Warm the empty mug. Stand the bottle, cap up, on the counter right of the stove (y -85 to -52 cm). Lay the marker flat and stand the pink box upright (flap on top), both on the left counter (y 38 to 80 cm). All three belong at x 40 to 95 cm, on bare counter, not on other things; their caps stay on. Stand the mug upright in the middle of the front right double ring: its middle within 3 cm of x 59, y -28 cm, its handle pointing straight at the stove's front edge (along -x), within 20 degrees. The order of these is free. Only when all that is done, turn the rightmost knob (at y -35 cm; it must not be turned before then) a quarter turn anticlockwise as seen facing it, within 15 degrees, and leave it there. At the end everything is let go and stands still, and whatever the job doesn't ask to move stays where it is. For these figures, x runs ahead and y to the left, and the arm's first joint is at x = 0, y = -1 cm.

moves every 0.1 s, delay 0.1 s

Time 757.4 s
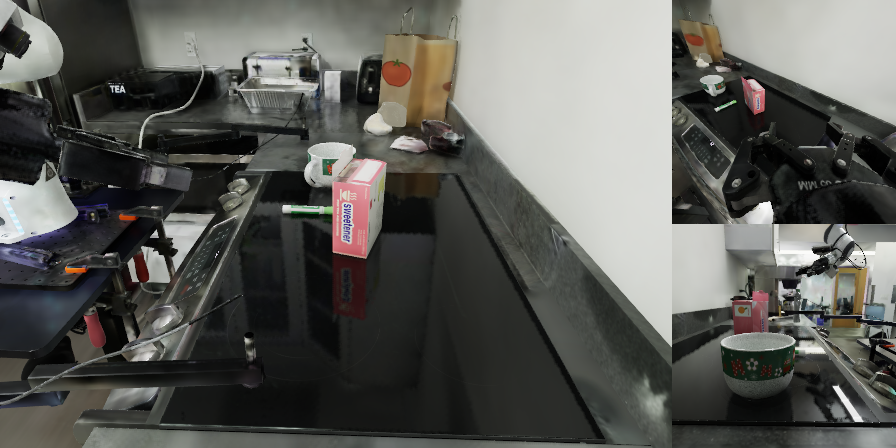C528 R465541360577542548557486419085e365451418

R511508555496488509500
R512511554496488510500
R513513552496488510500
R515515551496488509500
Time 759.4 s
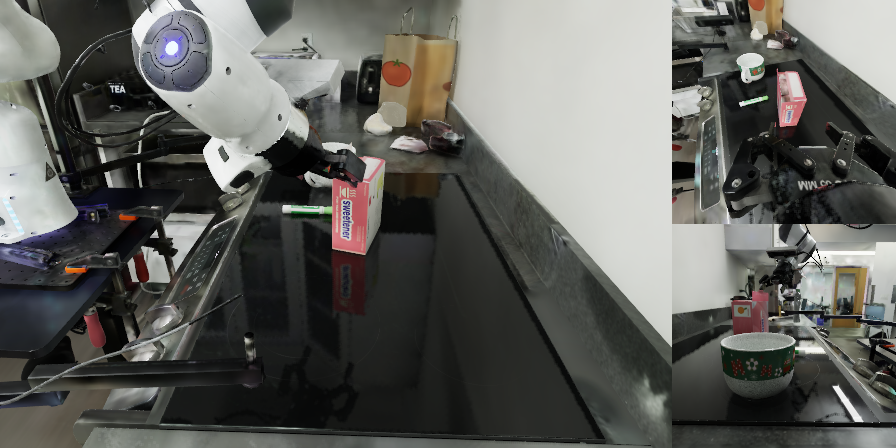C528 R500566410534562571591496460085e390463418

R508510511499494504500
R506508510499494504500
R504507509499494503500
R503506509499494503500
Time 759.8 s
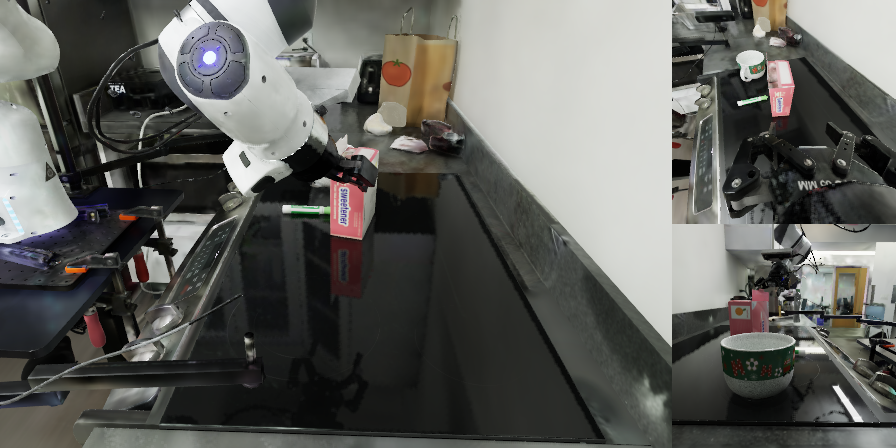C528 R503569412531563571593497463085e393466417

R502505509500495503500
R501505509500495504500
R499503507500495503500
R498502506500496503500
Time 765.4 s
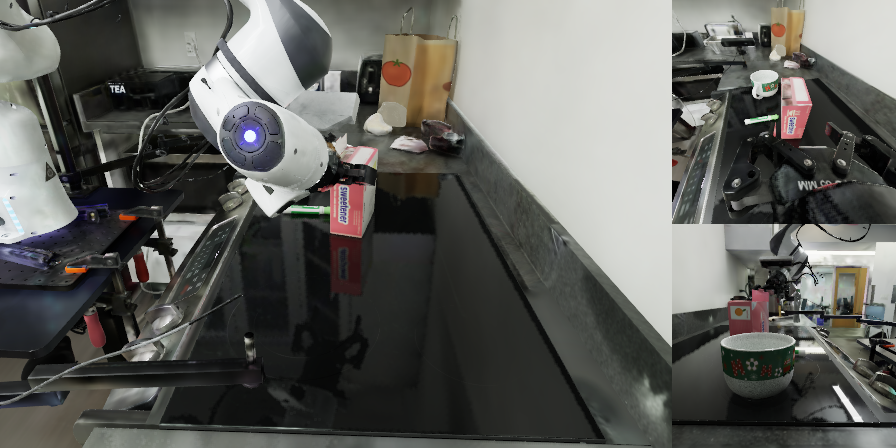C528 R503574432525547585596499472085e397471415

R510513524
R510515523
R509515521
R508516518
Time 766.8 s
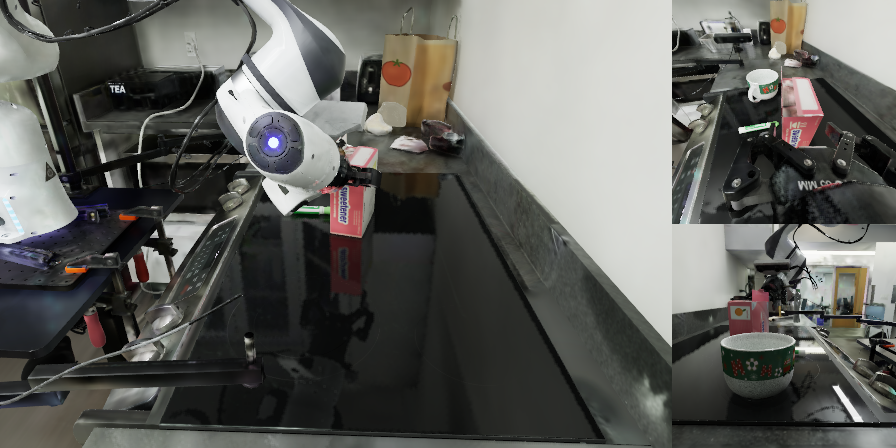C528 R505580444525547585596500472085e401473417

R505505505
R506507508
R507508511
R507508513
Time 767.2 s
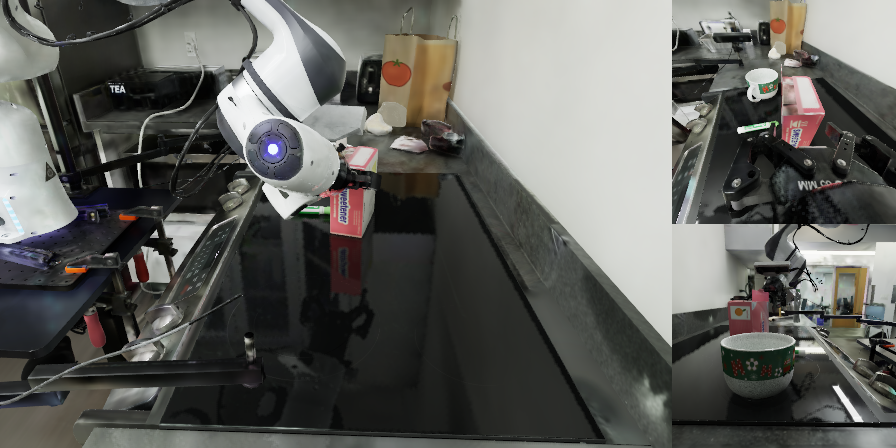C528 R506582445525547585596500472085e401474417

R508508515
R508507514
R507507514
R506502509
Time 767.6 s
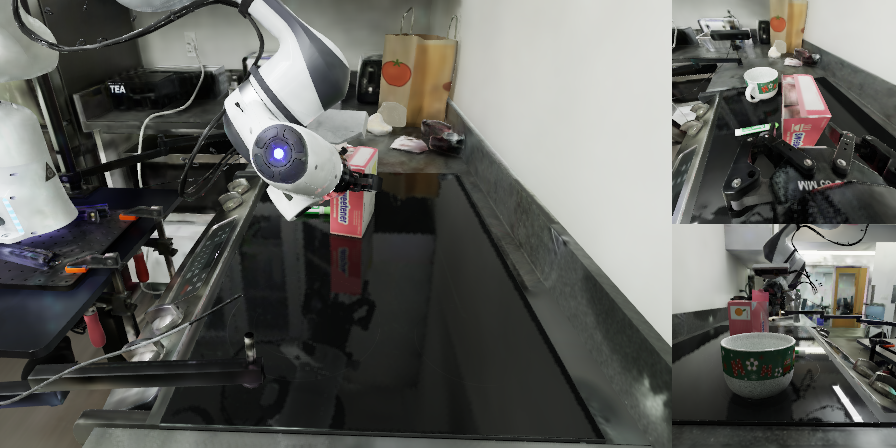C528 R507585449525547585596500472085e403475418

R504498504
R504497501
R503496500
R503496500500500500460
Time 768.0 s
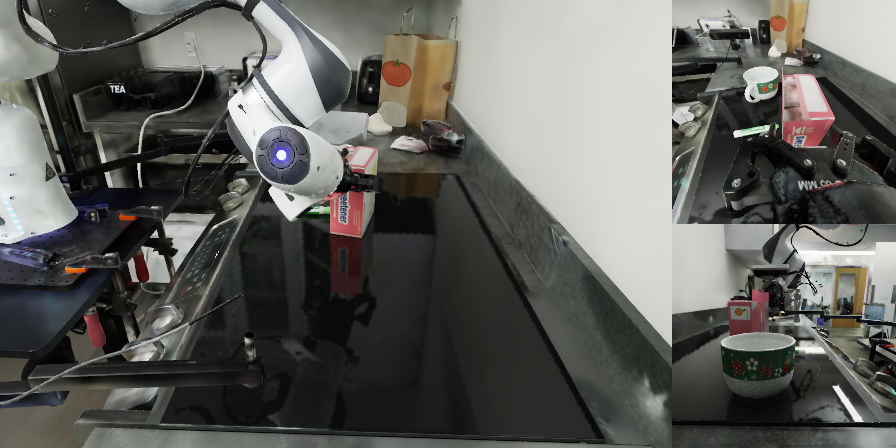C528 R507585450525547585596500472085e403475418

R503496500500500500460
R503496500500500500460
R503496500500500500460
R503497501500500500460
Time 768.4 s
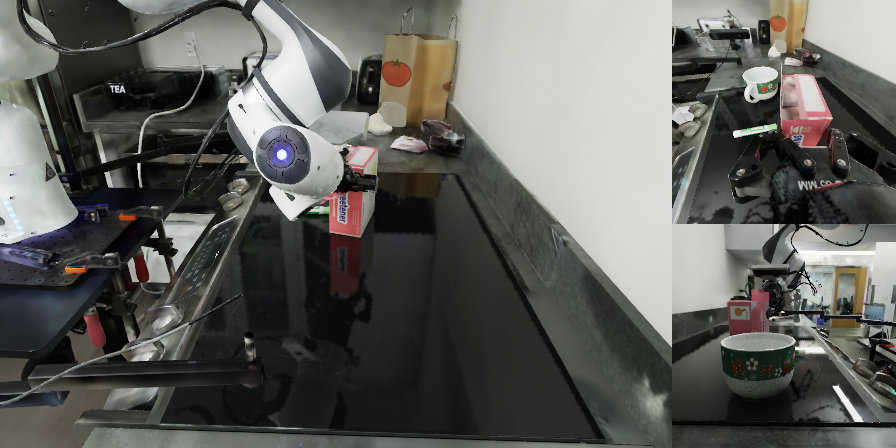C528 R507585449525547585596500472062e403475418

R502498501500500501460
R503488502500500501460
R503478503500500501460
R508473513
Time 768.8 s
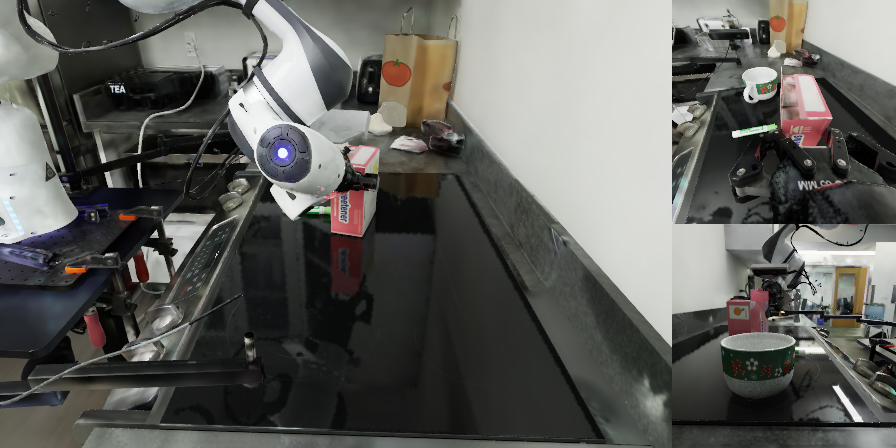C528 R508584449525547585596499472062e403475419

R511471520
R510476521
R511483522
R510490519
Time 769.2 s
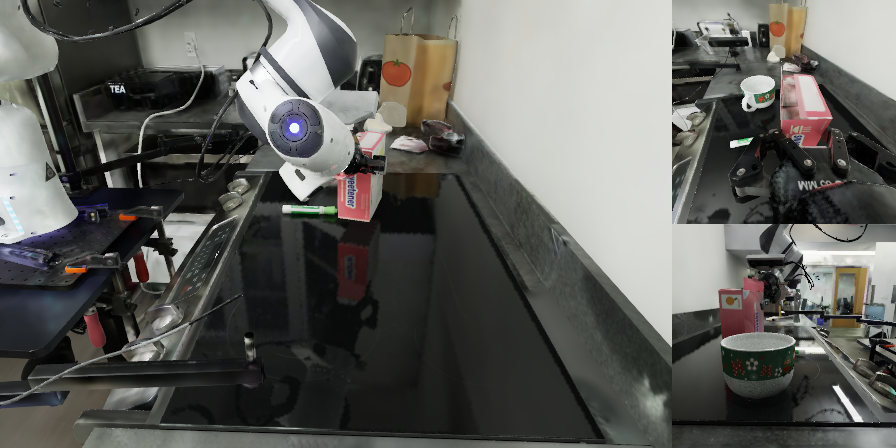C528 R512576455525547585596498473062e403473421

R510495515500500502490
R509496513
R509497510
R509498509
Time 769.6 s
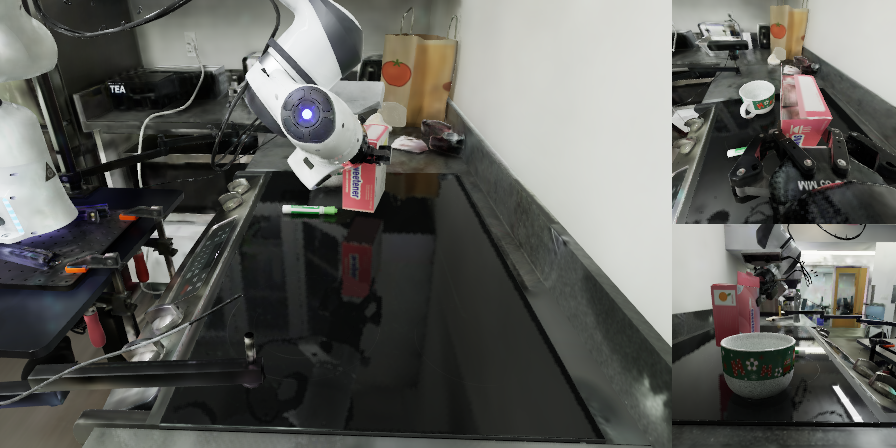C528 R514575459524547585597498474062e403473423

R509499508
R509500508
R509501508
R508502507
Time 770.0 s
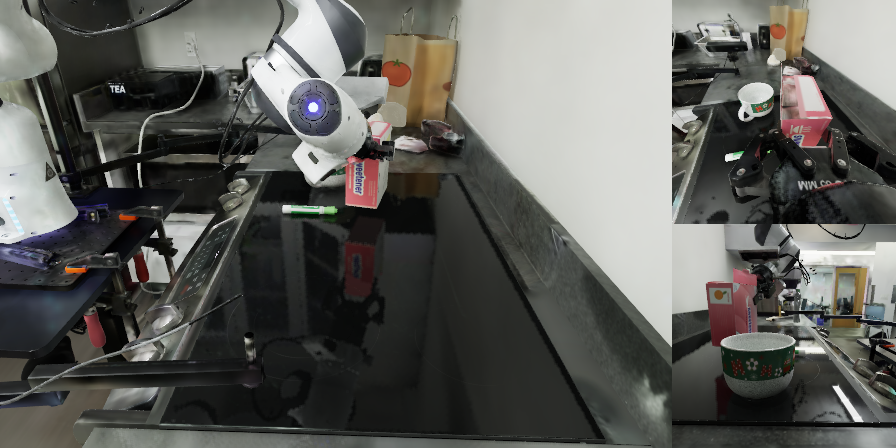C528 R515574461524547585597498474062e404473424

R506502505
R505502502
R505502501
R504502501
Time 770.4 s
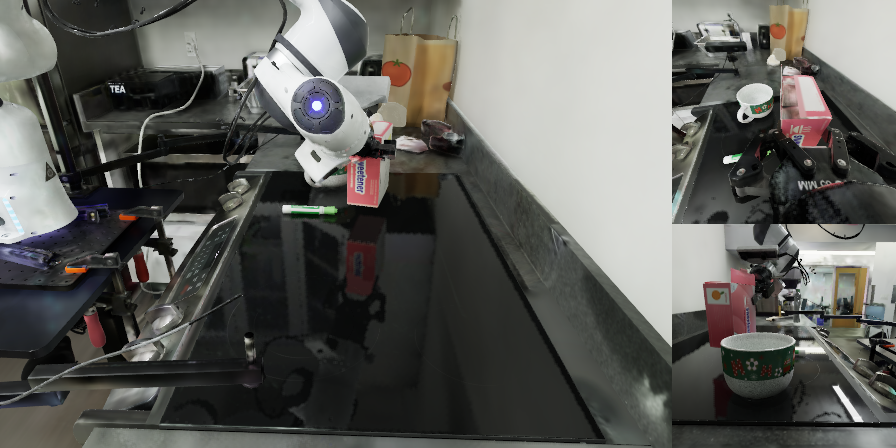C528 R516574462523548585597498474062e404473424

R504502501
R504502501
R503501501
hold
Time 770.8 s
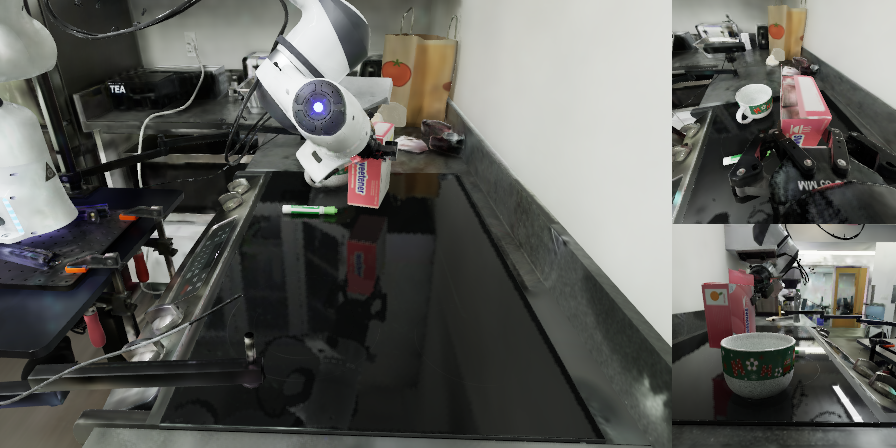C528 R517575462524547585596500473062e405474424

hold
hold
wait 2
R507498512
R516497525
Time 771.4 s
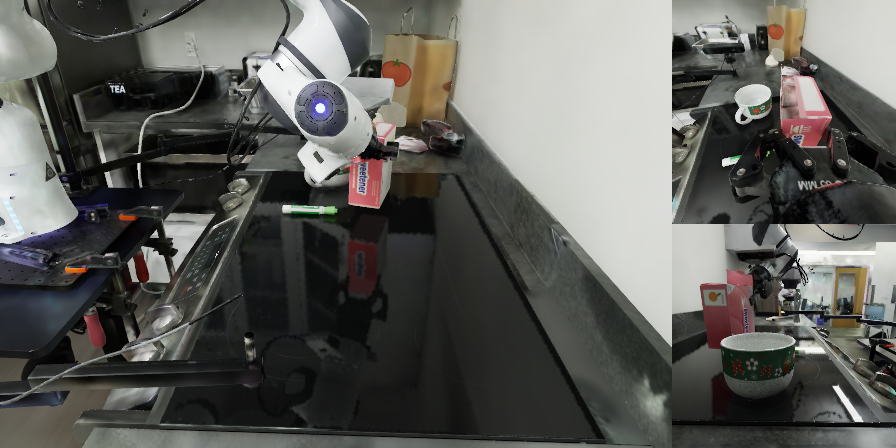C528 R518574463524547585596500473062e406475425

R523497535501499500490
R525498542
R525500544
R523501543
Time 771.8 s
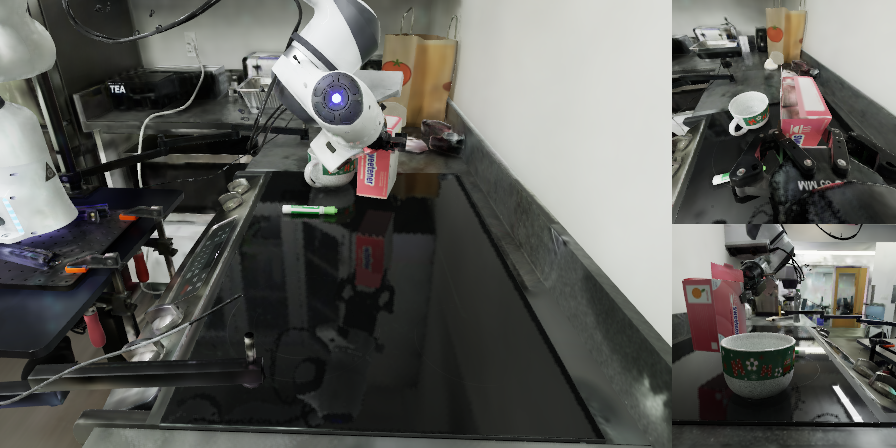C528 R524573475523547585596500474062e408477429

R522501542500499499490
R519500542
R518500543
R516500543501499500490
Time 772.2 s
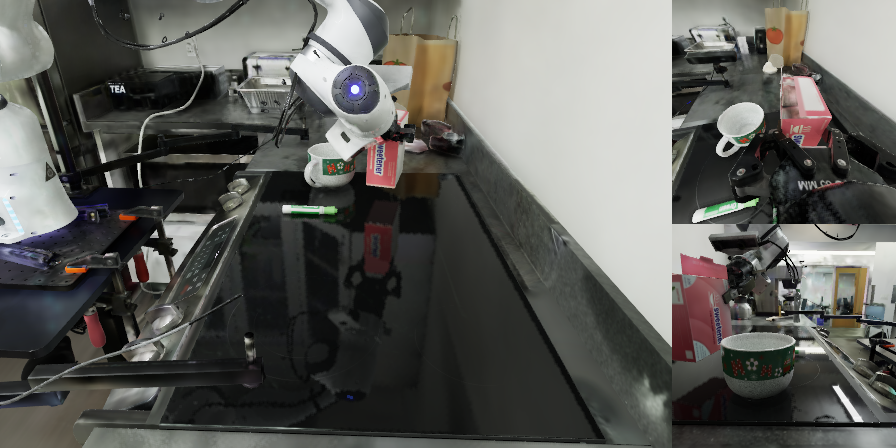C528 R529573489522547585597500475062e412480434

R513500544
R512501544
R511502543
R508502544501499499490
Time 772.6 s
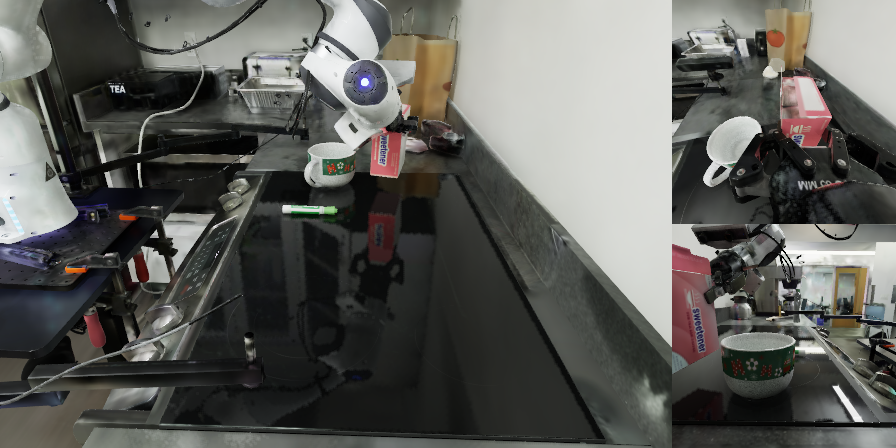C528 R532573503521546586597501476062e415482439

R506501545
R505501545
R503501545
R501501545
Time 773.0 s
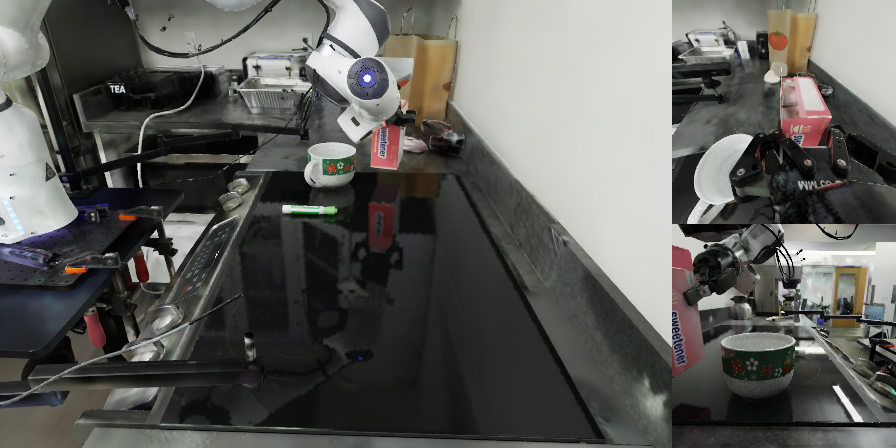C528 R532573517521546587597500477062e416484444

R499500545500499499490
R496500545
R495500545
R494501545
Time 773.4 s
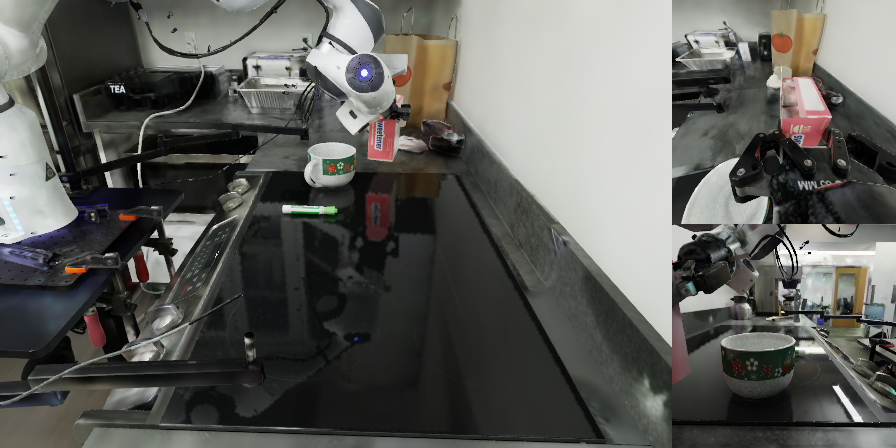C528 R530573532520545587597500478062e417485450

R496501531
R494501531500499499490
R493501532
R490502538
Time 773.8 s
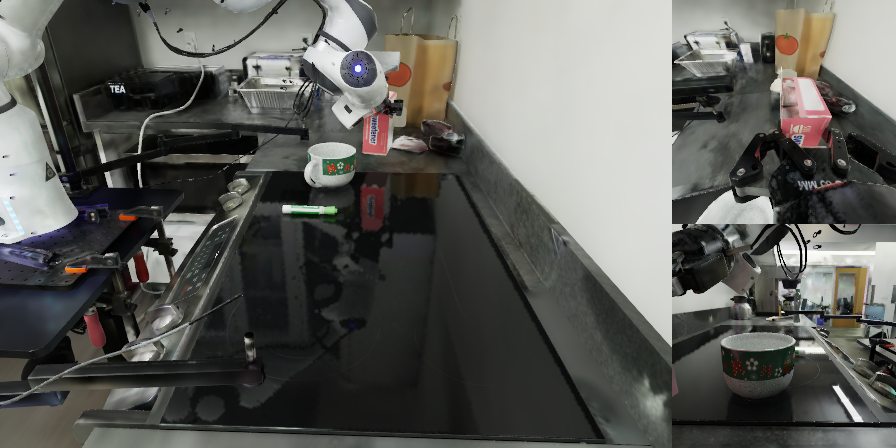C528 R527573543519545587598500478062e417486455

R493502530
R492507532
R493511530500499498490
R495510523
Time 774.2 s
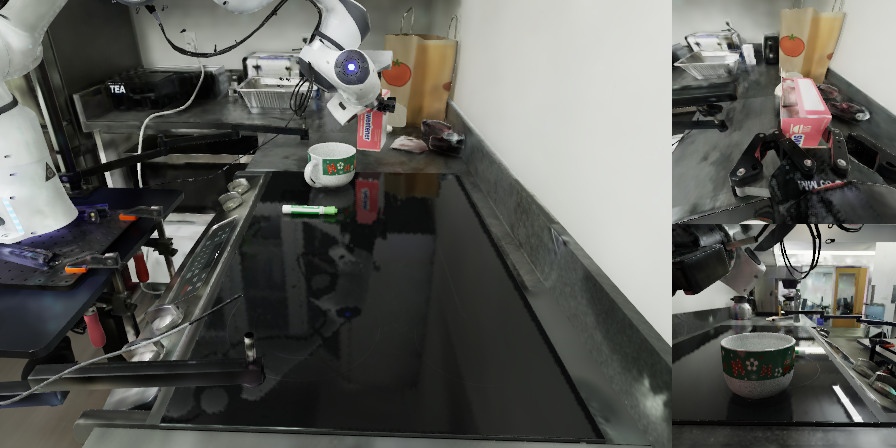C528 R524574553519545587598501479062e418487459

R499517515
R503521508
R506523503
R507522502501499497490
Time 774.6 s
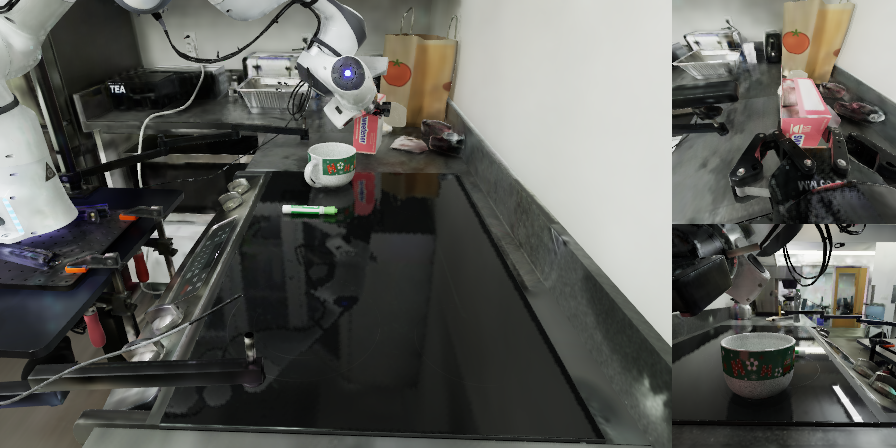C528 R523580557518546587598502479062e419490461

R506519502500499496490
R505515502500499496490
R504511502500499496490
R504507502500499496490
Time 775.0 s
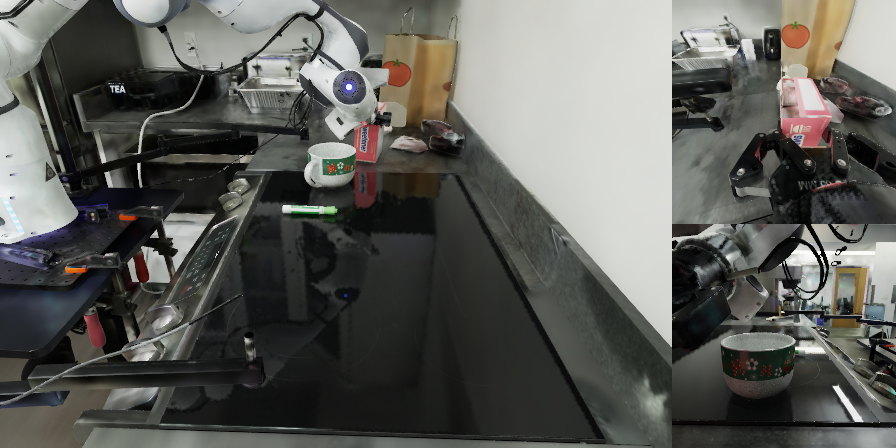C528 R523585557518545587598503478062e420494461

R500506500500499496490
R497505498500499496490
R494504497499499496490
R494503496499499497490
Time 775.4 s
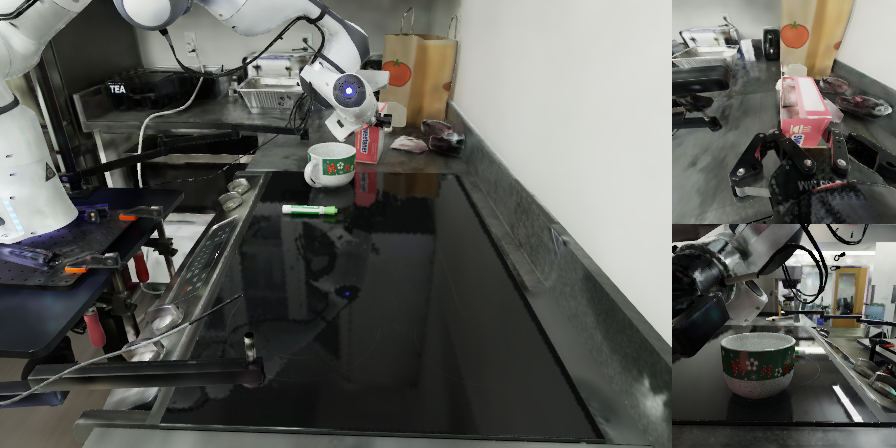C528 R524586557519544588598502478062e421495461

R494502496499498497523
R494502496499498497523
R494502496499498497523
R494502496499498497515
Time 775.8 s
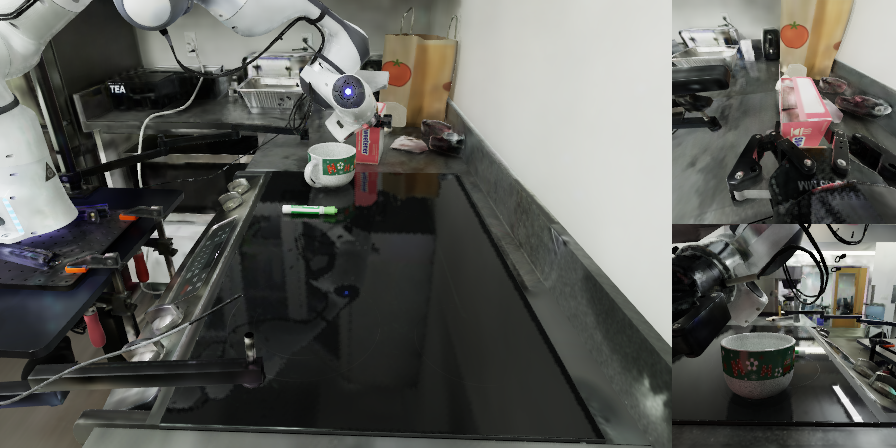C528 R524586557519544588597502478078e421495461

R494502496499498497507
R494501497
R496500497
R497499498
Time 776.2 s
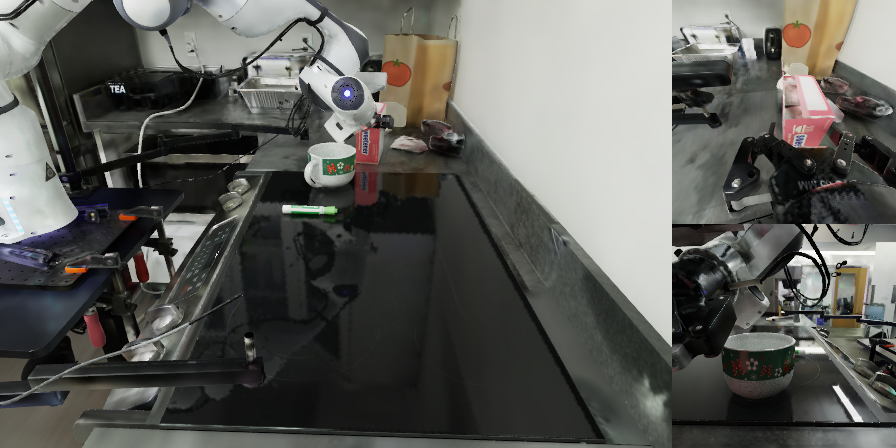C528 R523587557519544588598500479085e421495460

R498498499
R499497499
R499497500
R499498500
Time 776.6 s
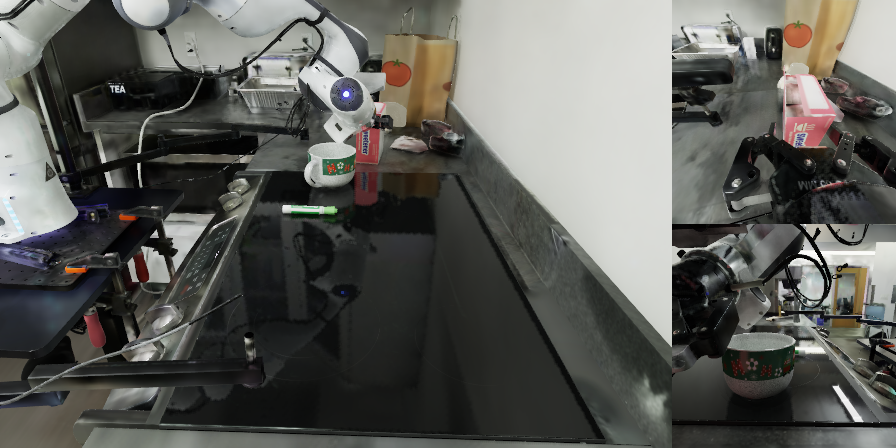C528 R522586557519544588598499480085e421494460

hold
hold
hold
hold
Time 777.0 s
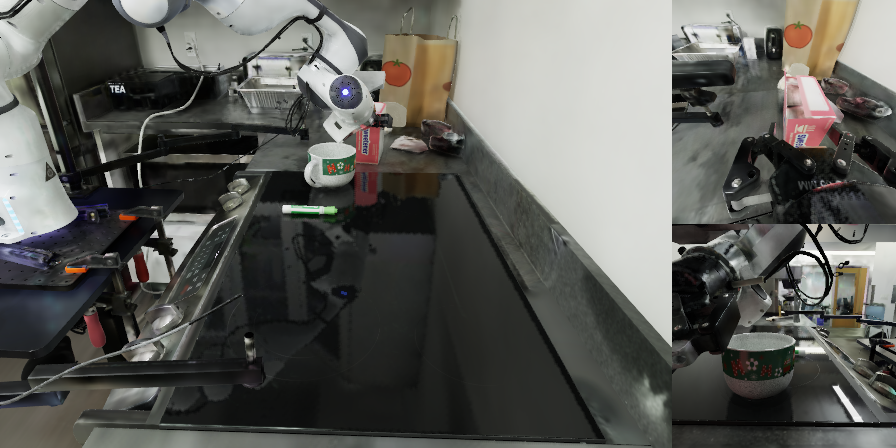C528 R522586557519544588598499480085e420493459

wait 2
R498495486499500499500
R494489473497499498500
R490483461496498497500
R487478457491494493500
R483476457486491489500
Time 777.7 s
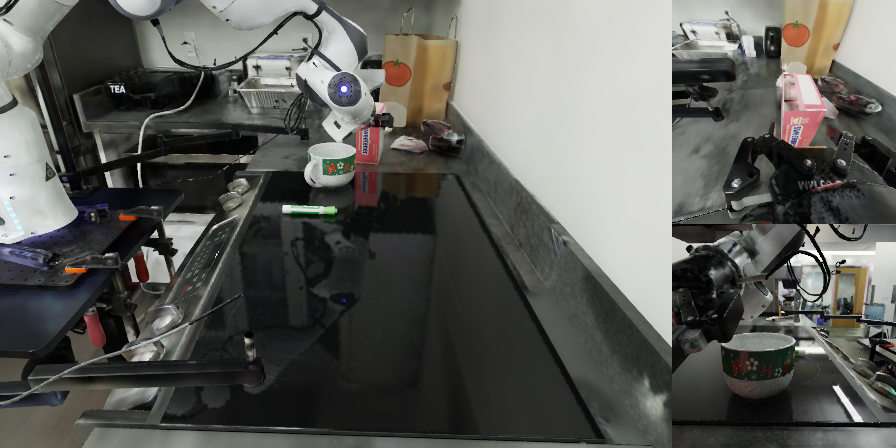C528 R522583548521547586598496479085e418488457

R479476462482487486500
R475476466480484485500
R473480467479483485461
R473485465478482486461
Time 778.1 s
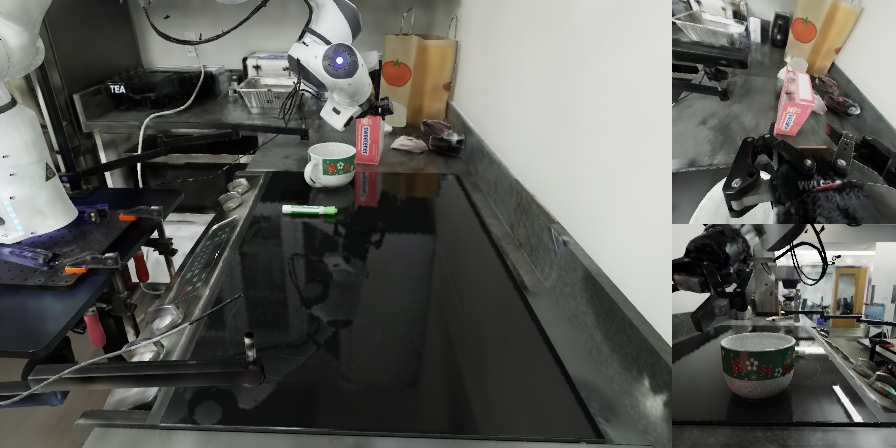C528 R519576538520557580597479491082e412477455

R472491462478482486465
R472495460478481487475
R472497460478480487484
R472498459479479488493
